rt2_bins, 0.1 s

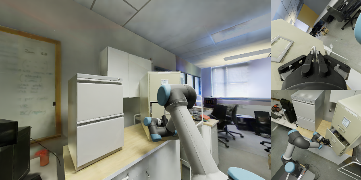R 527 -317 222, -11 -96 -25, -45 28 -85, 12. Camera -33 511 543, 81 -59 3, -59 -81 -2

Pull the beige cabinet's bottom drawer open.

0 113 137 128 128 128 128 255
